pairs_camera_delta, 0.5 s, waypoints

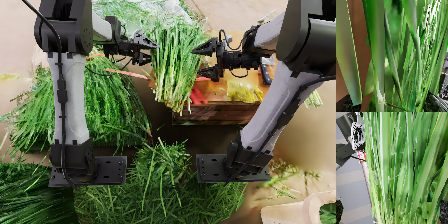R 106 -176 645, -91 -6 41, 31 56 77, 94. L -48 -234 728, 97 8 23, 23 -56 -80, 59. Camera 859, 2 -44 -90

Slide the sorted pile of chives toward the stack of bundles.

R: position x=-2 y=-7 z=+4 rotation rx=+3.8 ry=-1.0 rz=-0.5 | L: position x=-4 y=-20 z=+7 rotation rx=+6.6 ry=-5.1 rz=+0.3 grip=-15
